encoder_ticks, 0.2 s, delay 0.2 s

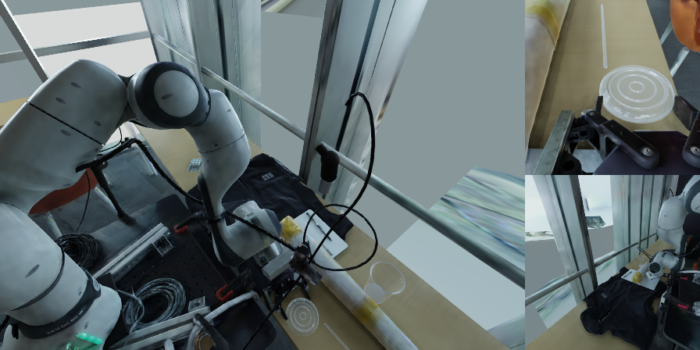R joints 21 61 -30 -119 -75 151 -11, 440 -244 19, 0 -81 -59, -100 0 0, 85. Camera 210 -383 804, 43 58 -69, 81 -59 0
2291,2738,1703,698,1193,3771,1925,85

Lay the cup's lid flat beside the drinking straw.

2293,2733,1702,693,1195,3770,1923,74
